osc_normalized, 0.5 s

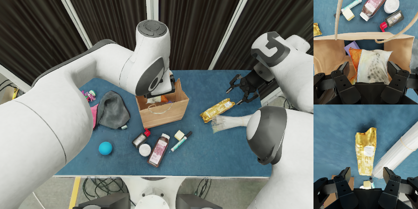R 553 -399 116, -31 49 -81, -85 -53 1, 62. L 497 -26 261, 0 0 -100, -26 97 0, 71. Camera 182 -44 885, 39 2 -92, 2 -100 -2

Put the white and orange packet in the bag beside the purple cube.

[0.000, 0.000, 0.000, 0.000, 0.000, 0.000, -0.45, -0.005, -0.002, -0.358, 0.002, 0.004, 0.000, 0.23]
